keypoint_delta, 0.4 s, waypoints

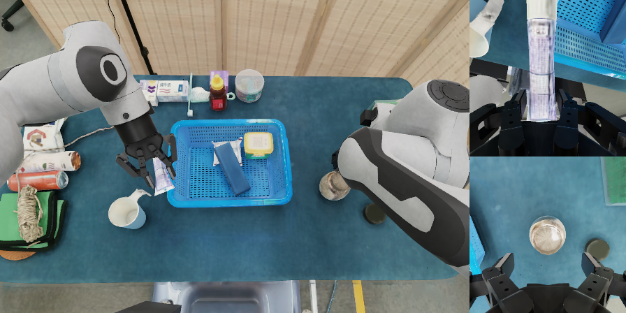R 322 644 234, 0 100 0, 98 0 -19, 85. L -159 600 200, 30 75 -59, 91 -3 41, 39. Camera 826, 2 92 39, 100 -2 0

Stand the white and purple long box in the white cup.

R500500500495500501504500499 L403523463516404440589402467
